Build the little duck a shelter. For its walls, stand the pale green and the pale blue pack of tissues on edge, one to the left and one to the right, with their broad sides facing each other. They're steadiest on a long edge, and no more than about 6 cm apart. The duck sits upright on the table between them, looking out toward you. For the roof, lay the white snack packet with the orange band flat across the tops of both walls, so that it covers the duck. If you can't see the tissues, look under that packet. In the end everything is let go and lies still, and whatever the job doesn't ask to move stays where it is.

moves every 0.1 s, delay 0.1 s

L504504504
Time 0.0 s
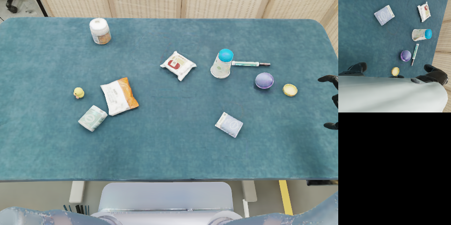C560 R596624327459578547474441577102e618564252 L395622338531577556509439579104e382560257

L507508508499501500500
L514516514492505499500
L517522519487508500500
L511514512491506501500
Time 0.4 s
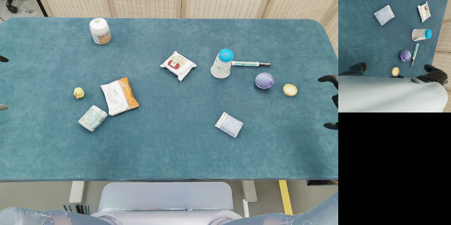C560 R596624327459578547474441577102e618564252 L399627342534580549512444582104e382560261

L511515512490506501491
L514521515486507500491
L518524520485509501474
L517525519485508502479
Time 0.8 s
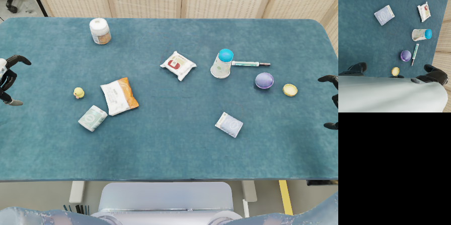C560 R596624327459578547474441577102e618564252 L404633347538586534519456588097e384556268

L511517514490506502491
L512517514491506502479
L514523516488507502478
L515519514490506502492
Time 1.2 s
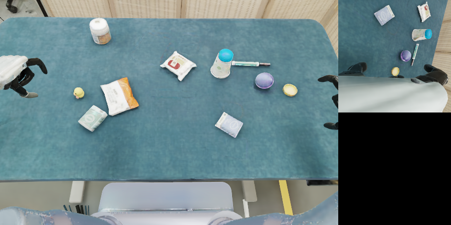C560 R596624327459578547474441577102e618564252 L410642354539591513529474592056e387553278

L513520513489506503493
L515525515486507502491
L513518513491506503500
L512517511491506504500
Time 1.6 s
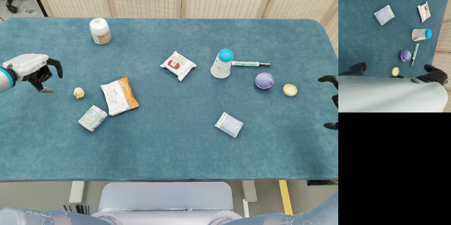C560 R596624327459578547474441577102e618564252 L416650360539592496536489592043e392554287

L511520510488506503500
L511516512491507504500
L507516507493506504500
L505515505495504503500
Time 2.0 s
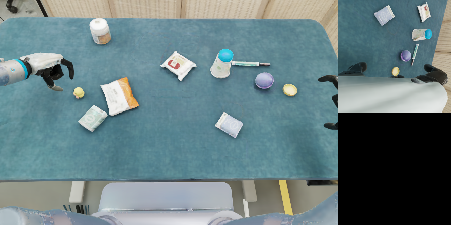C560 R596624327459578547474441577102e618564252 L420656364535592481543502590043e399555295

L505513504496503503500
L504510503497502502500
L503508503497502502500
L503507502497502501500
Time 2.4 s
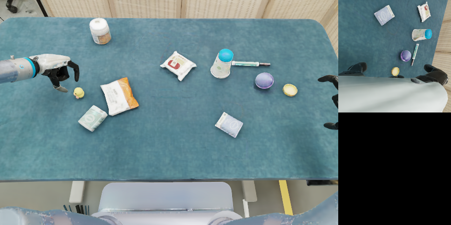C560 R596624327459578547474441577102e618564252 L422661366531591474546509588043e404559300

L503507503498502501500
L503507502498502501500
L503506502
L502503501
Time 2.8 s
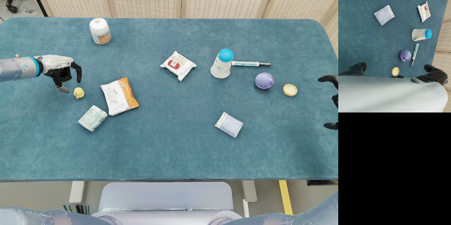C560 R596624327459578547474441577102e618564252 L423664368530591470548513587043e407561302

L501502500
hold
hold
hold
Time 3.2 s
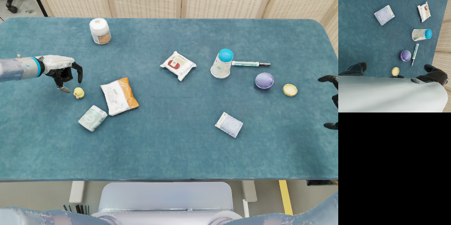C560 R596624327459578547474441577102e618564252 L423664368529591470548513587043e407562302

hold
L502507499
L503513499
L503517498
L501517500
L501513500
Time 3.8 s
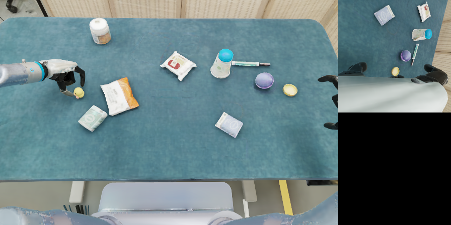C560 R596624327459578547474441577102e618564252 L424670367529591470548513586043e408567302

L501509499
L500504499499500500460
L499501499499500500460
L499500500500501501484
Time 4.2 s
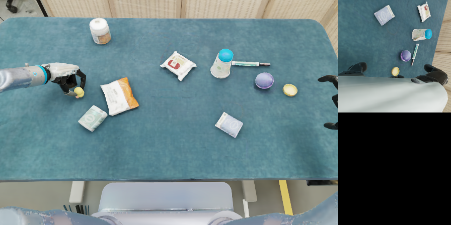C560 R596624327459578547474441577102e618564252 L425673367530590469548514587021e409570302

L501499501500500500484
L500499501500500500484
L502493501
L505487502
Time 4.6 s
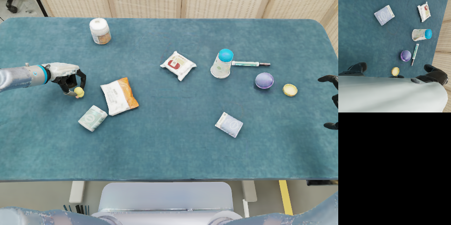C560 R596624327459578547474441577102e618564252 L425672367529590469549514586021e409569302

L519478507505495497490
L530475509510491495490
L536479506511486492490
L532484504511484491490
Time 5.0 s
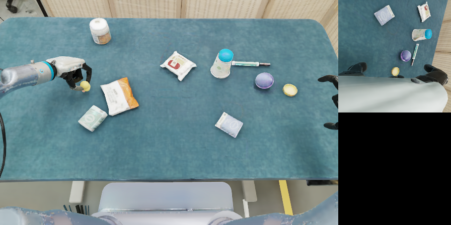C560 R596624327459578547474441577102e618564252 L432666369530593477547507588021e405563300

L534488500510483490490
L537490500510483491490
L524494500506489494490
L524495498505490496490
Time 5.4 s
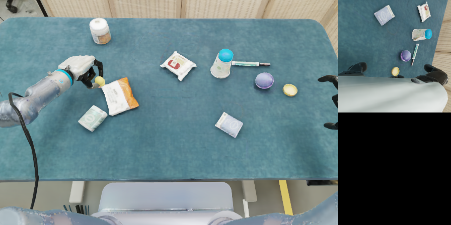C560 R596624327459578547474441577102e618564252 L445661370540592500529488595021e402568297

L529494498507489498490
L537496494506490496490
L533497495504489497490
L534498494503488498490
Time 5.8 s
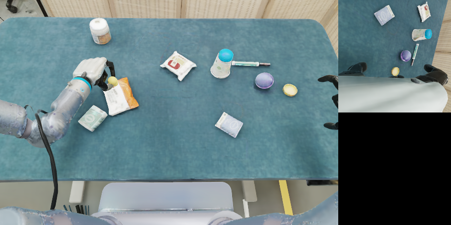C560 R596624327459578547474441577102e618564252 L456659368542590513516479597021e407576299

L539499491502489498490
L537501489500489499490
L536501488498489499490
L535501488497489499490
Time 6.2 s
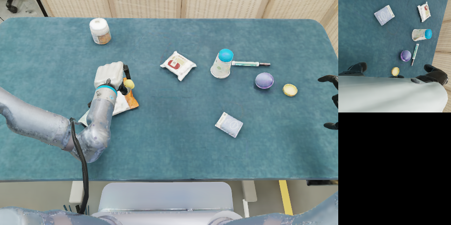C560 R596624327459578547474441577102e618564252 L470659365540589522500476597021e421587302

L534503487496488498490
L534505485494488498490
L532505485493489498490
L531505485491489497490
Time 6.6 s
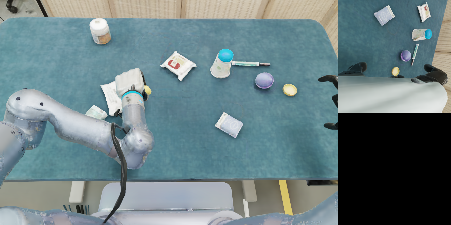C560 R596624327459578547474441577102e618564252 L483660360537590523484482597021e438595302

L531507483489488497490
L523505486492492497490e535493502
L521506486492492497490e532489503
L518507488490491498490
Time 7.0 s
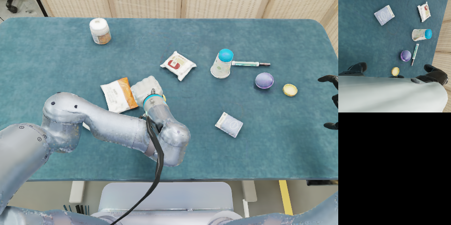C560 R596624327459578547474441577102e618564252 L496663354538591516468496595021e455596301

L519506488492493497490
L515508489494495497490
L512508490495496498490e518491500
L512508491496497498490e517488502
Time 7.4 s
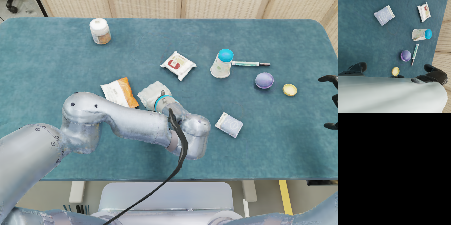C560 R596624327459578547474441577102e618564252 L502666349539591511459507591021e464593300

L509505494497498499490
L506504496
L506505495498498499490
L507505495498498498490e510491501
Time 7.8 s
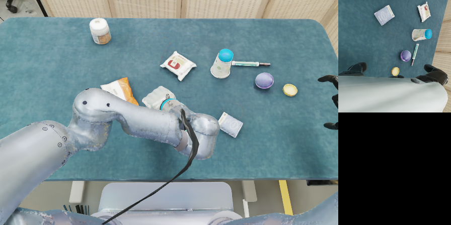C560 R596624327459578547474441577102e618564252 L505668347540591509456510589021e469591300

L507504495498499498490e510489502
L505503497498499500490
L503502499
L503501498
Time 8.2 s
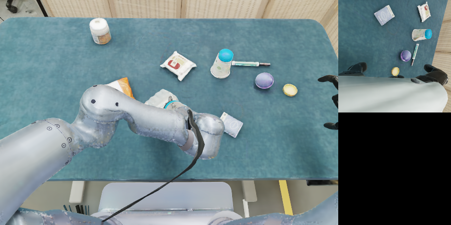C560 R596624327459578547474441577102e618564252 L506669346541591508454513588021e472588300

L502501498e501496502
hold
hold
hold
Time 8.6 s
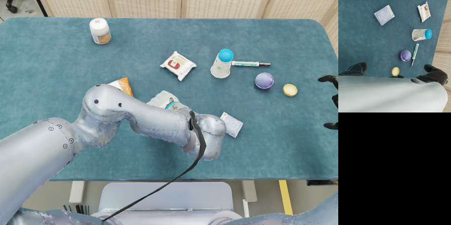C560 R596624327459578547474441577102e618564252 L507670345541591507454513588021e473588300

hold
hold
hold
hold
L500504500
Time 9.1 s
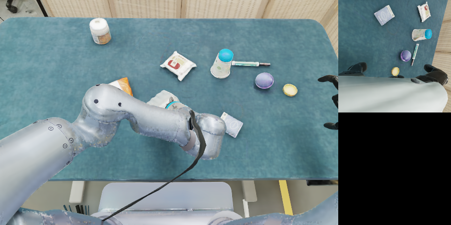C560 R596624327459578547474441577102e618564252 L507670345541591508454513588021e473588299

L501509500
L501510498
L502507498
L501503499500501500525e503494502
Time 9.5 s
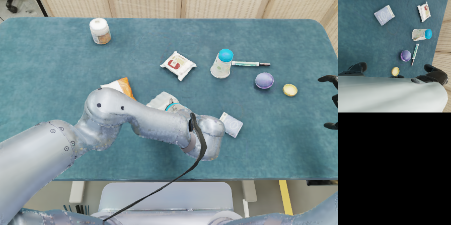C560 R596624327459578547474441577102e618564252 L507672345541591508454513588021e474588299

L501502499500501500525e503494503
L500500499500501500517
L500500499500500500506
hold
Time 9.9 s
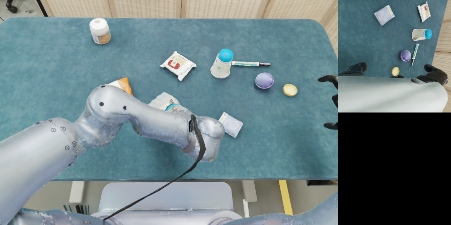C560 R596624327459578547474441577102e618564252 L507673345542590508455513588033e475587299

hold
hold
R495504501 L498493498
R489508503499500498500 L496486498
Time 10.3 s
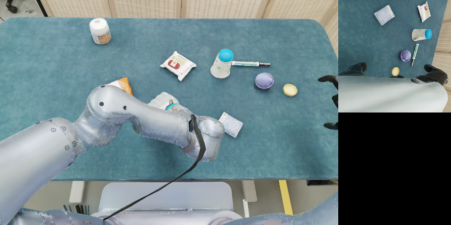C560 R596624327460579547474441577102e618564253 L507672345541591508455513588033e474587300

R484512504497498495500 L486478502
R482514505496497492500 L477474503
R482515504496497490500 L472472504e474476522
R487509502497499495500 L482483503e485481514
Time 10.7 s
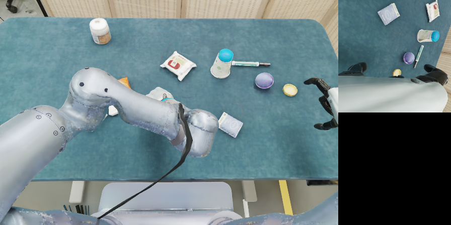C560 R591628329466583544468446578102e618565254 L503665345542591507455514588033e469583304

R488509502497498495500 L479487503
R487512504497497492500 L473486502
R483514504497497491500 L464481505
R488509502498498494500 L476488503
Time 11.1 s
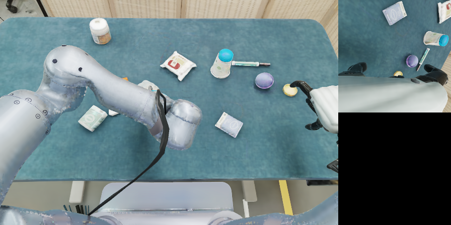C560 R586633330474588539460453579102e618565257 L494658346542591507455514588033e460577310

R487510502498498494500 L476488502
R486513504498497491500 L472485502
R480515504497496491500 L465481505
R487510503498497494500 L477488503
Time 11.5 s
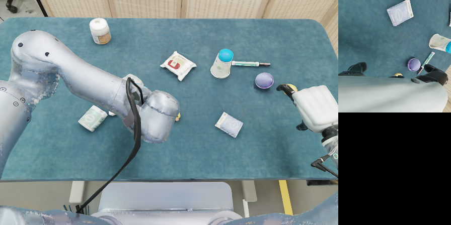C560 R581638331486592536450462578102e617568260 L482651347542591507455514588033e449572313

R483514503499496492500 L490495501
R478520505499495486500
R472524506499493485500
R472523506499492486500
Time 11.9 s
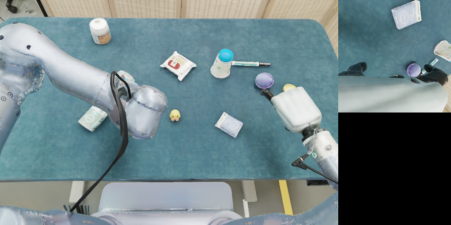C560 R574645333501594534440473575102e615572263 L478649347542591508455513588033e445569314

R475522506500492486500
R476521505501492485500
R479520504502492485500
R481518503502492487500
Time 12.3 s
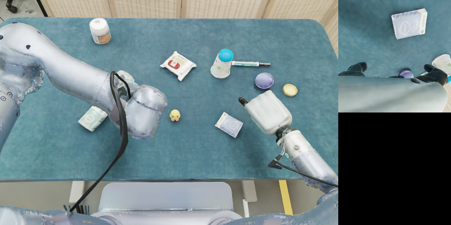C560 R565653336518591537427487567102e612579269 L478649347542591508455513588033e444569314

R487513502501495492500
R490511502500496495500
R492510502501497496500
R492509501501497496500
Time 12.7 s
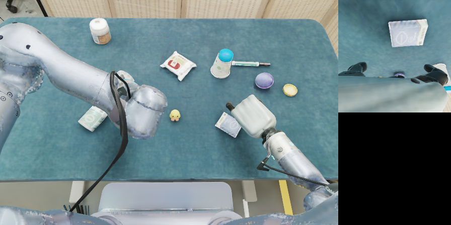C560 R560658337526588540421495562102e608583271 L478649347542591508455513588034e444569314

R493508500501498497500
R494507501501498497500
R494506500500498497500
R494506501500498498500
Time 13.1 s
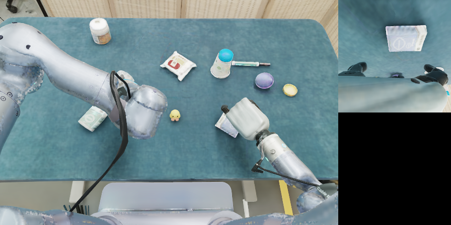C560 R558661337529586542419498559102e607586272 L478649347542591508455513588034e444569314

R494506501500498498500
R496504500
R498502499
hold
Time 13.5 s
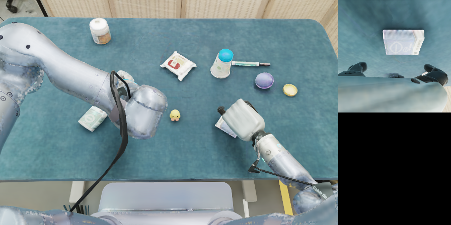C560 R556663337530585543418500558102e605588273 L478649347542591508455513588034e444569314

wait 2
R493509500
R487518500
R487523500
R490523500500501500500
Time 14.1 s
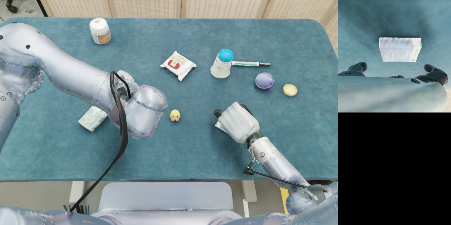C560 R553668337530585543418500558102e603592273 L478649347542591508455513588034e444569314

R495516500
R497510499
R501504500500500500460
R500501500500500500460
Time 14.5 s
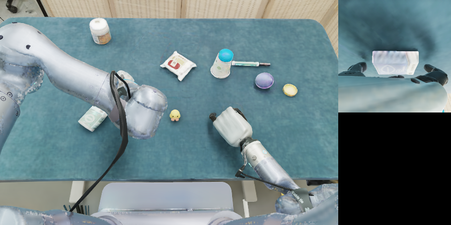C560 R551673337531585542419500558092e599597272 L478649347542591508455513588034e444569314

R500500500500500500460
R500500500500500500460
R500500500500500500460
R500500500500500500460
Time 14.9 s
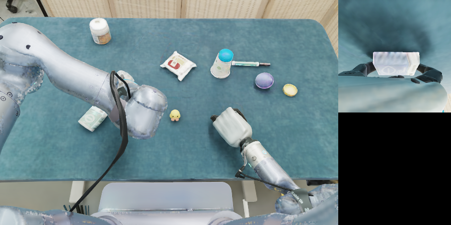C560 R551674337531585542419500558066e599597272 L478649347542591508455513588034e444569314

R500500500500500500460
R499493500
R497486501
R492482503494505505490
R488482504489509509490
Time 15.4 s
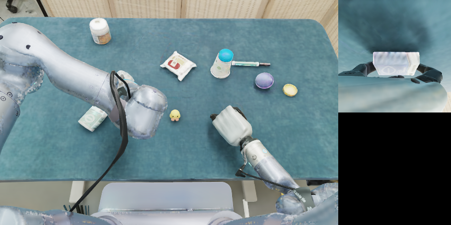C560 R550670337531586541419501559066e600595273 L478649347541591508455513588034e444569314

R487486504487510512490
R489491504487510512490
R489493504488510511490
R488494504489510512490
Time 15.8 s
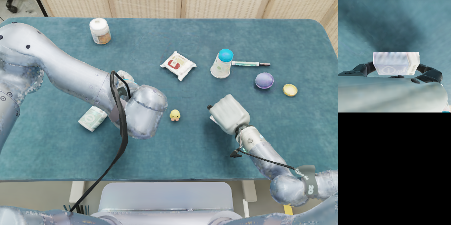C560 R546666338522595523427500568066e602591275 L478649347541591508455513588034e444569314

R488495503489510513490
R488495503489510513490
R486495504489510513490
R486495504490510514490
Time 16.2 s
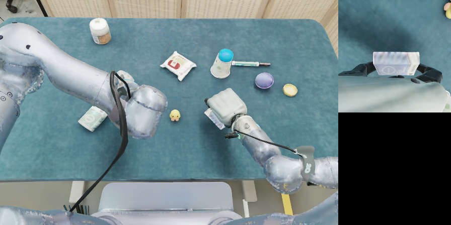C560 R540664339505600503439500579066e601589278 L478649347541591508455513588034e444569314

R485496504491510514490
R486497504491510514490
R484497504492510515490
R484498503492509515490
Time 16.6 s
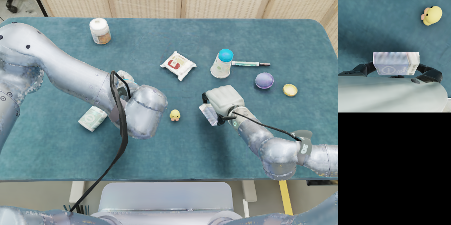C560 R536663341487599492450501587066e600589281 L478649347541591508455513588034e444569314

R484499503493509515490
R485499504494510515490
R486500503494510516490
R487501503494510516490
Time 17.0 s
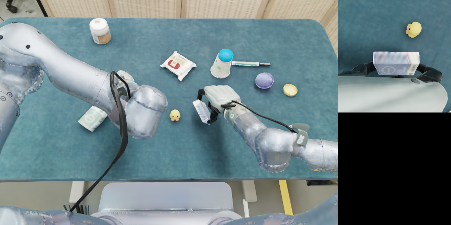C560 R529662343461591485464500593066e599592280 L478649347541591508455513588034e444569314

R488501503495510516490
R487501502495510516490
R488502502496510516490
R489502503497510516490
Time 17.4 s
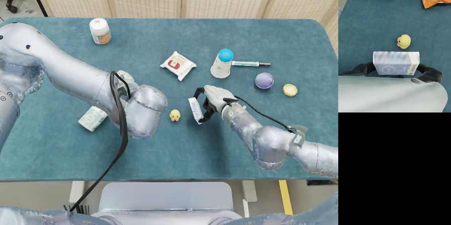C560 R524662344439578487479500598066e597596276 L478649347541591508455513588034e444569314

R490503502498509516490
R491503502498509516490
R495503501499506509490
R496504501500503505490
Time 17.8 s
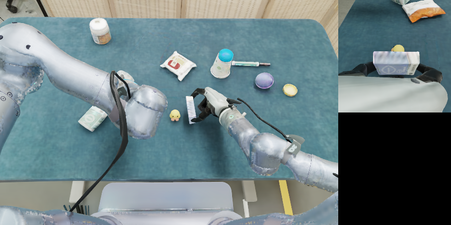C560 R520664345423563493491500600066e595602269 L478649347541591508455513588034e444569314

R495504501500503506490
R495506501499503506490
R495506501500503505490
R495505501500504505490
